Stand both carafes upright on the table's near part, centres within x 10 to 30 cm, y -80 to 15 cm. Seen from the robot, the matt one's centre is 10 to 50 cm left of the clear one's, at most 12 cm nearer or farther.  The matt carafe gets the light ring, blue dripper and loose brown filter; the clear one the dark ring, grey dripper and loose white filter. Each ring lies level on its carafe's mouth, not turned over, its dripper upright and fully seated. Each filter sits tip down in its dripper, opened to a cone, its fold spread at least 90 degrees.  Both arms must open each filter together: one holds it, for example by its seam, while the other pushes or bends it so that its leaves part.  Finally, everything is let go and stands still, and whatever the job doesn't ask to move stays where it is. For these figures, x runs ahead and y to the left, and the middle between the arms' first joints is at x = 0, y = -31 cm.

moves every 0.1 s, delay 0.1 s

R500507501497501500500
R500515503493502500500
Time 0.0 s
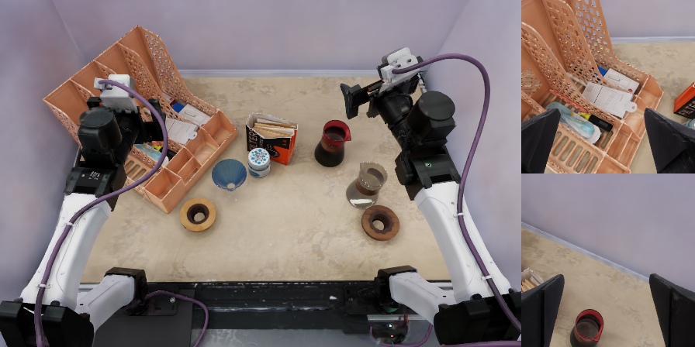C561 R553644386464494593591477534090 L430670381508523597600493493091

R501534507484504499500
R501551510476507498500
R502566513468509498500
R503571513464511498500
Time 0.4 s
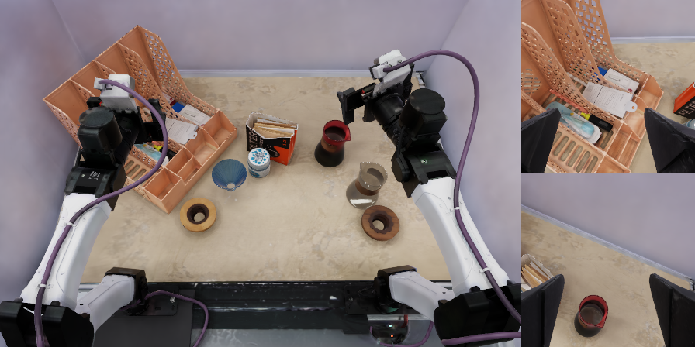C561 R552656388467510594592480535090 L430670381508523597600493493091

R505564511465512499500
R505559509467512499500
R505556508468512500500
R504555508469512499500
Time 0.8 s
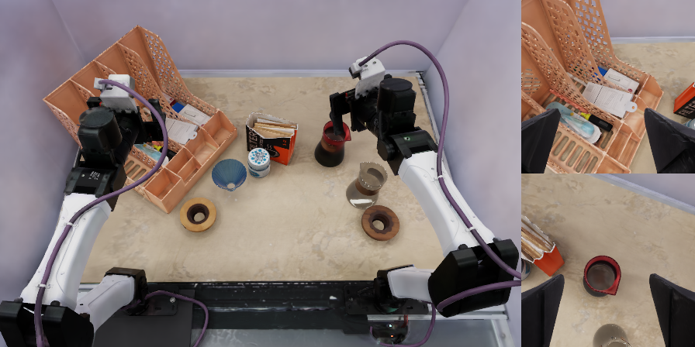C561 R553680392476546586594489532090 L430670381508523597600493493091

R503545507474511500500
R502536505478509500500
R501524503483508500500
R500516505487507500500
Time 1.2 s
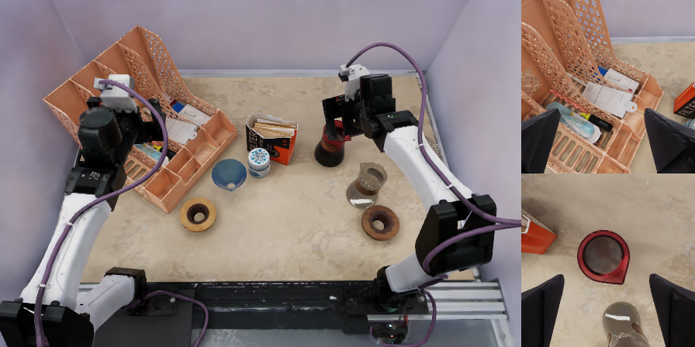C561 R554699393484570569596496526090 L430670381508523597600493493091

R500509506491506500500
R500506505493505501500
R499499504497504501500
R499492504500503501500
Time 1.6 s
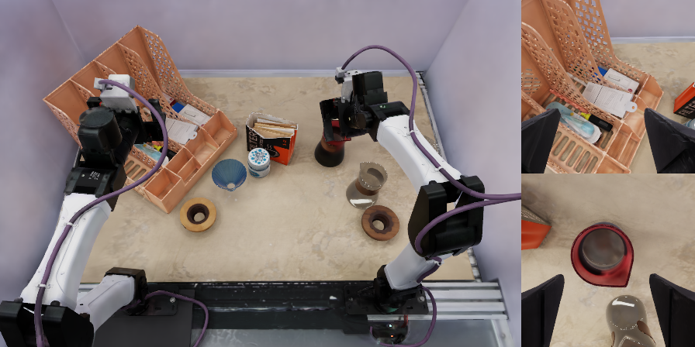C561 R555706393487579561597498523090 L430670381508523597600493493091

R499488505502503501500
R499487506502502501500
R499487506503502501500
R499487507503502501500
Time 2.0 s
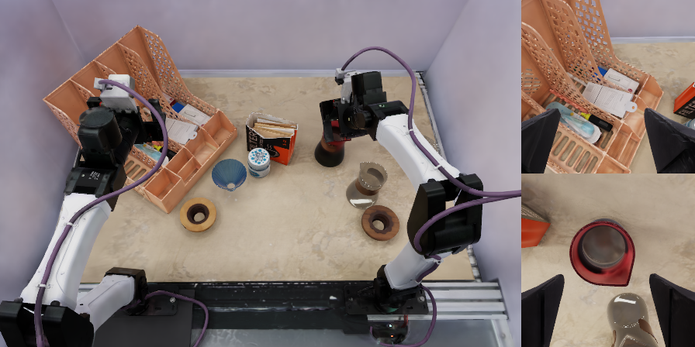C561 R555706393488579559598499522090 L430670381508523597600493493091

R499490506502502501500
R499494503
R500498501
R500502499
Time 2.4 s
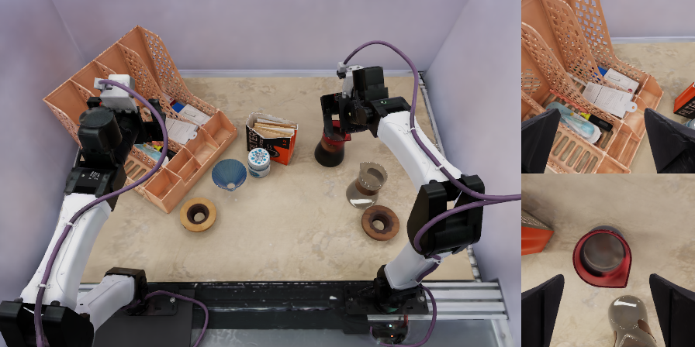C561 R554702395488578562598499520090 L430670381508523597600493493091

R500503499
R500502500
hold
hold
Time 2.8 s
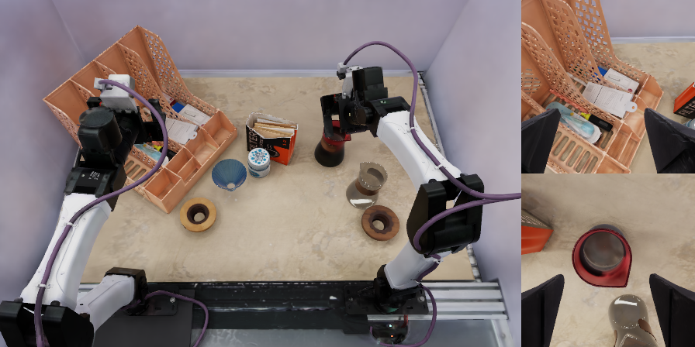C561 R555703395488578561598499520090 L430670381508523597600493493091

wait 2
R499500501
R498501502502500500500
R496505504
R493510506
R493518510503500500500
R494526512
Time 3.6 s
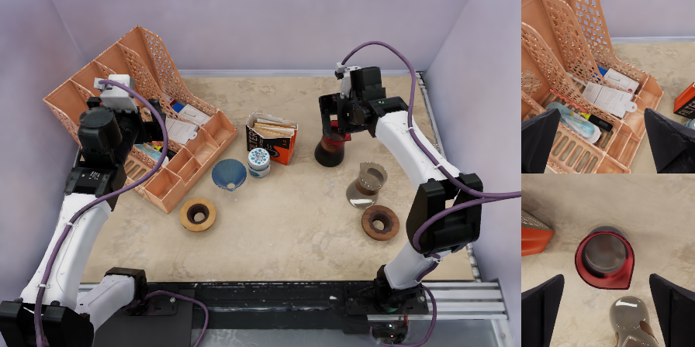C561 R553704395488578562598499520090 L430670381508523597600493493091

R497533512
R499536511500501500500
R500530508499501500500
R500524504
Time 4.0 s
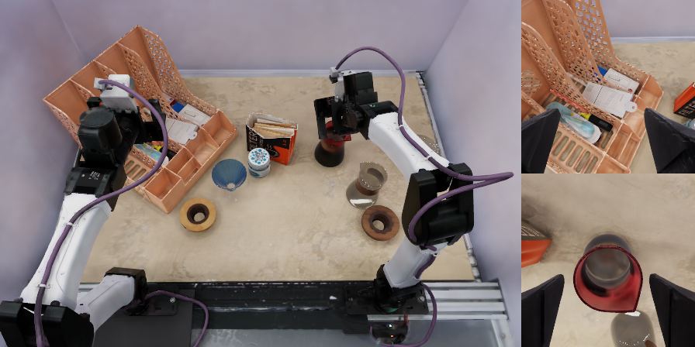C561 R552711399488578562598498521090 L430670381508523597600493493091

R501515501
R501510499
R501509499
R502509498
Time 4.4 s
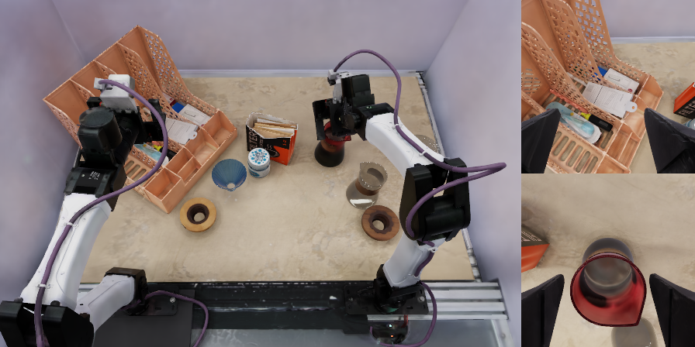C561 R551714400488578562598499520090 L430670381508523597600493493091

R502509497499500500460
R502510497499500500460
R502508497499500500460
R501508497498500500460
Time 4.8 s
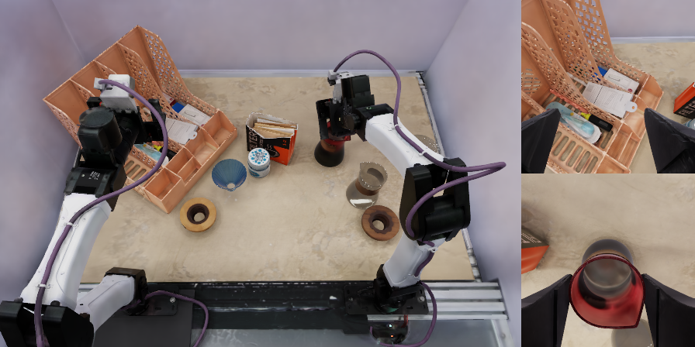C561 R551714401488577563598498520072 L430670381508523597600493493091

R502508495497500500460
R502508494497500500460
R502508494497500500490
R501507494497499500490
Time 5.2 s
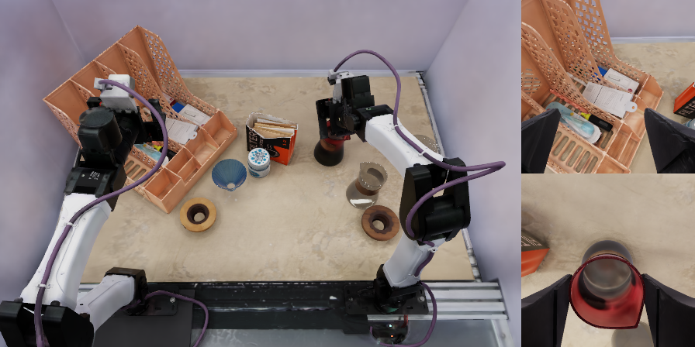C561 R551714401488576564598499520072 L430670381508523597600493493091

R500508493496499499490
R500508493496499499490
R500508493496499499490
R502507493496500499490
R502507493496500499490
R501507493496500499490
R501501493496500499490
R501495493496500499490
R500475491496499499490
R498455489496498499490
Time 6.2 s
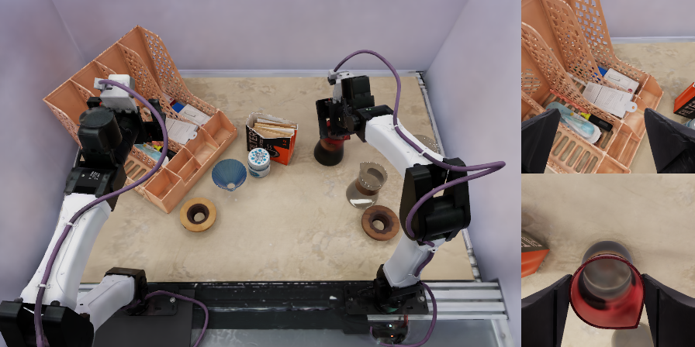C561 R551714401488576564598499520072 L430670381508523597600493493091

R494429487498496500490
R487405491503495501490
R482387494508493502490
R480381490509492503490
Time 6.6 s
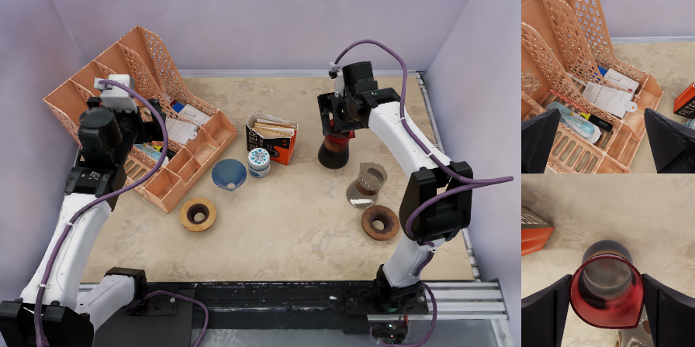C561 R551702396489582556598498521072 L430670381508523597600493493091

R477396480508491502490
R475416471505490502490
R465454459503489500490
R457478454504489500490
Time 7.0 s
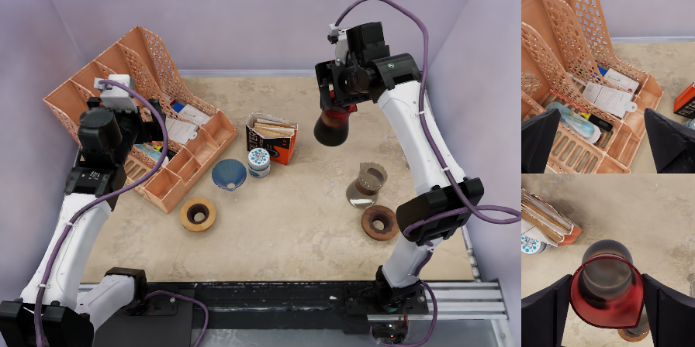C561 R544674392483578560596499529072 L430670381508523597600493493091

R450495447506490501490
R449496443510491503490
R447489447515493507490
R444485454518494510490
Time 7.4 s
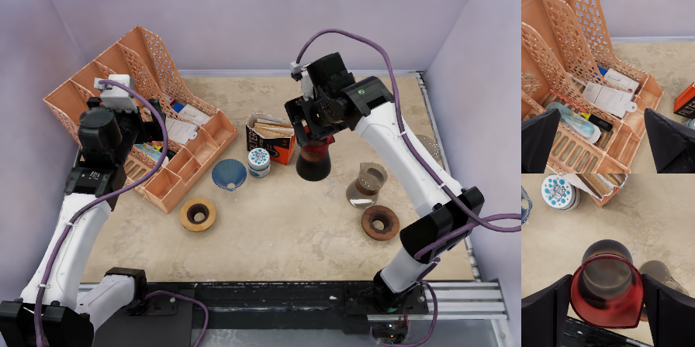C561 R528683371479585548589497545072 L430670381508523597600493493091

R442489461517495512490
R440496464516496513490
R442506468514497513490
R444512470513498514490
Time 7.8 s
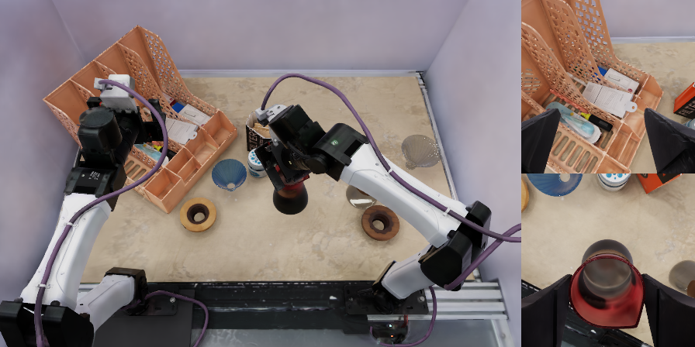C561 R512691351472583548582495557072 L430670381508523597600493493091

R449512475512498515490
R452510479512499516490
R457503485511500516490
R459498489510501515490
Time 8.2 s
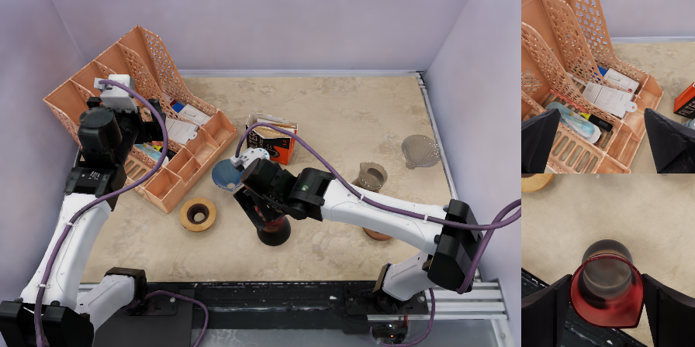C561 R502707336469583546577494564072 L430670381508523597600493493091

R465492496508502514490
R471490501507502512490
R478486506507503511490
R482482509507503510490
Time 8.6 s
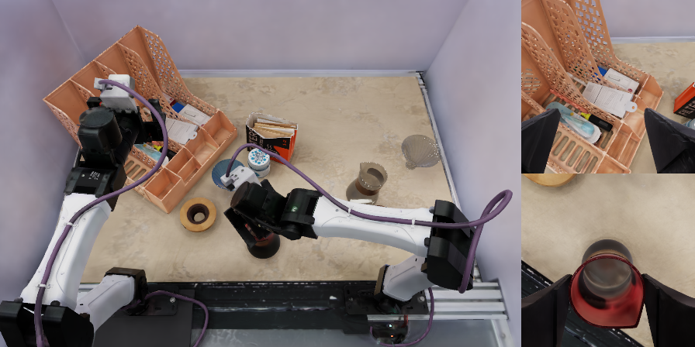C561 R496713330466582546575495566072 L430670381508523597600493493091

R483478511507503510490
R483477511507503510490
R483477511506503510490
R483478511506502510490
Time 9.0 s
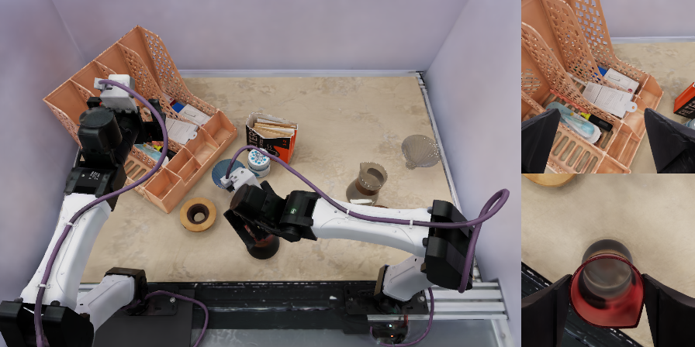C561 R496713330465581547576495565072 L430670381508523597600493493091

R484478510506502509490
R486480507505501508490
R490483505504501506490
R492486503502500505490
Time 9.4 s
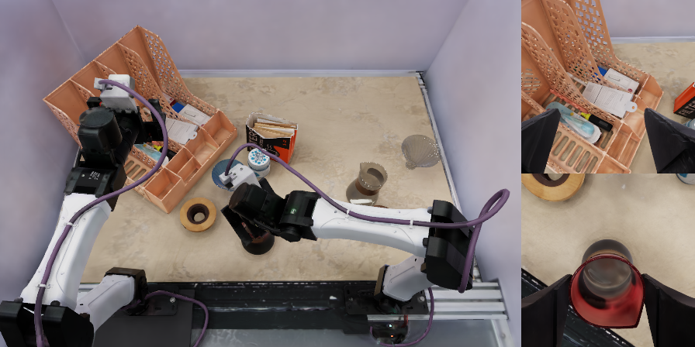C561 R494711332463578550577496564072 L430670381508523597600493493091

R496489502501500503490
R499493500
R501496500
R502499499
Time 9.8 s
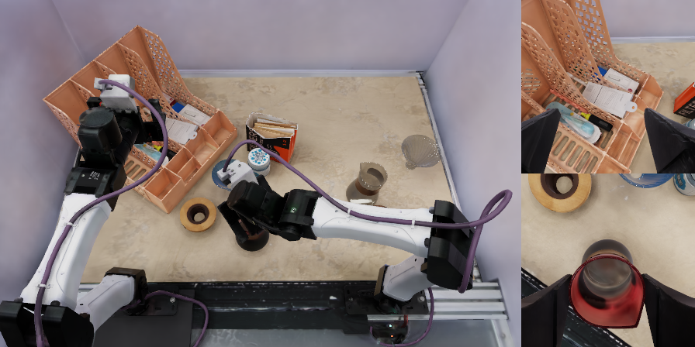C561 R491708333460576552577497563072 L430670381508523597600493493091

R502499499
R502500499
R502501499
R502501499
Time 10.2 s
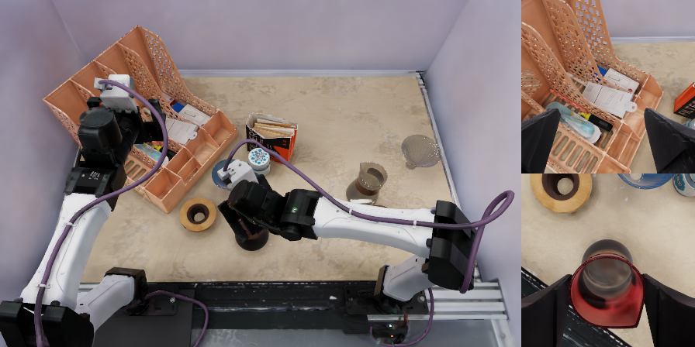C561 R491708333460575552577498563072 L430670381508523597600493493091

R502502499
R502502499
R502501499
hold
R500502500
R498503500500500501490
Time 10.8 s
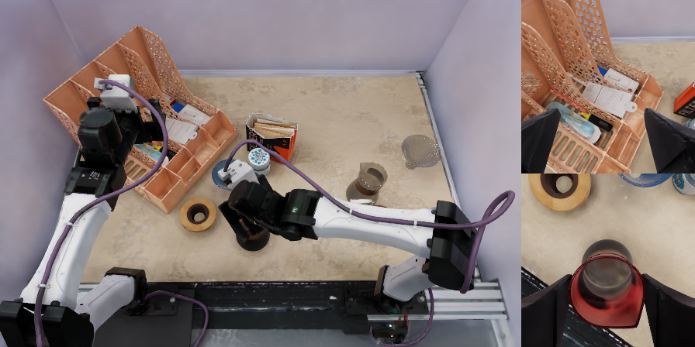C561 R492708333460576552577497563072 L430670381508523597600493493091

R497508501
R497513501
R498518501
R499523500
R502526498
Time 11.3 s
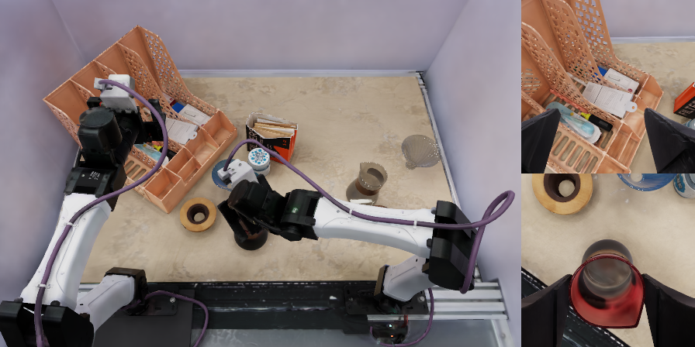C561 R491708333459575552577498563072 L430670381508523597600493493091

R503524498
R501519498
R500515499
R500513499
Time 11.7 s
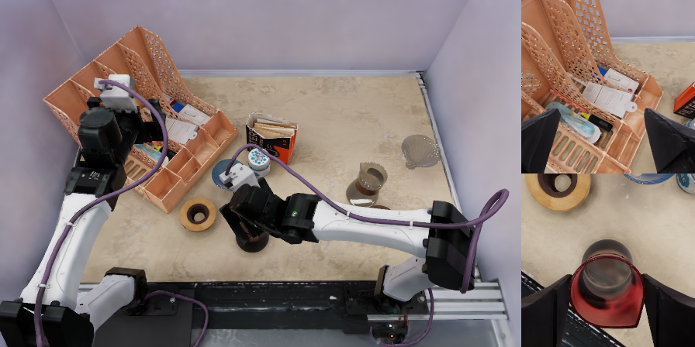C561 R492711333459575552577498563072 L430670381508523597600493493091

R501514499
R502514499499500498520
R502513499499500498520
R501509499499500498519
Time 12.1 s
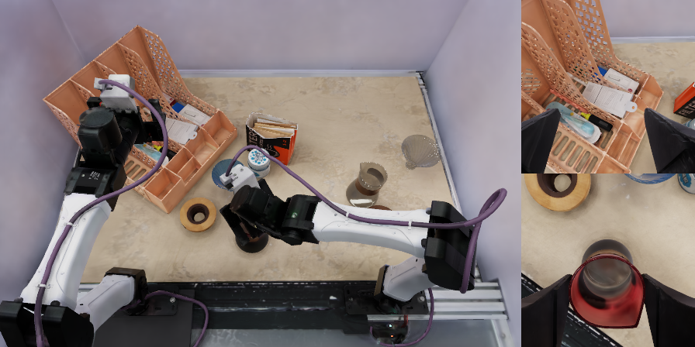C561 R491712333459574552577498563080 L430670381508523597600493493091

R502509499
R504510498498500496500
R504509498498500496500
R504507498499500497500
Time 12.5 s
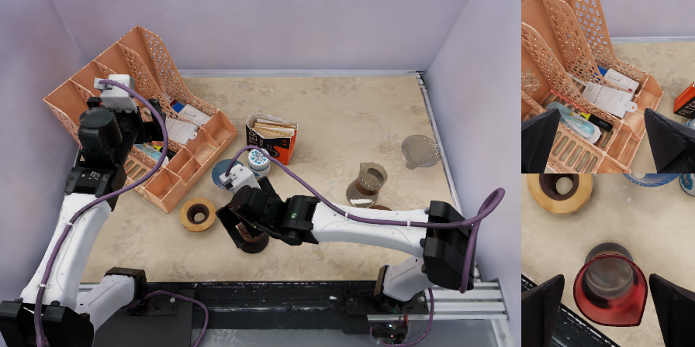C561 R491713333458574552577499563090 L430670381508523597600493493091

R504504498
R503502498
R502500499
R502500499
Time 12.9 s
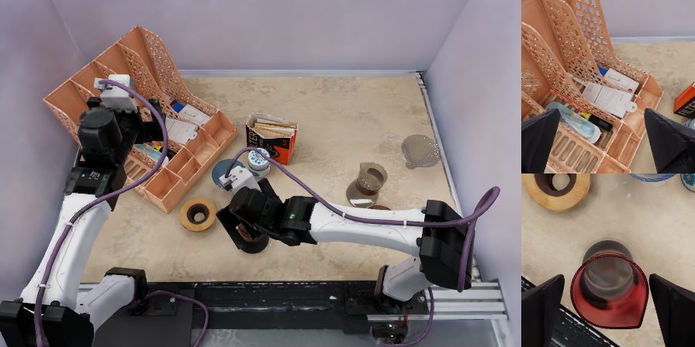C561 R491714333459575552577498563090 L430670381508523597600493493091

hold
hold
hold
hold
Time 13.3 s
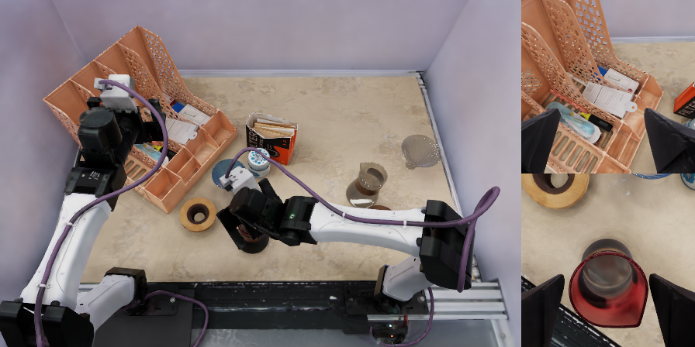C561 R492715333460576552577498563090 L430670381508523597600493493091

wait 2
R501493499
R503488497
R507473491
R510457486
R525450495501504503500
